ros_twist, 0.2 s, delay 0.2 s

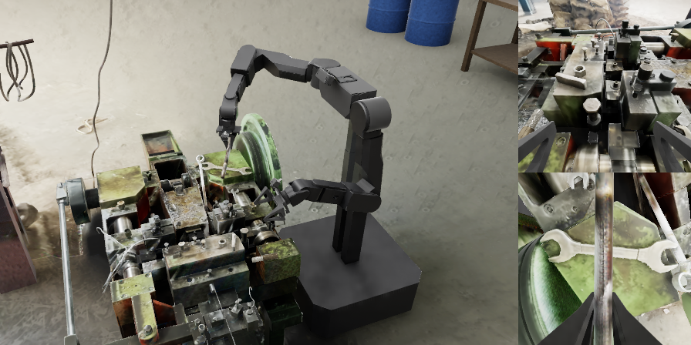R 451 -182 106, 5 8 -100, 90 -44 1, 16. L 445 249 75, 94 3 -34, 4 -100 2, 100. Camera 871 1506 1155, -26 -78 -56, -95 32 0

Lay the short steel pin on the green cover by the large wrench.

right_twist: {linear: {x: 0.007, y: -0.081, z: -0.029}, angular: {x: 0.20, y: -0.07, z: 0.70}}
right_gripper: {position: 0.000}
left_twist: {linear: {x: 0.000, y: 0.000, z: 0.000}, angular: {x: 0.00, y: 0.00, z: 0.00}}
left_gripper: {position: 0.099}
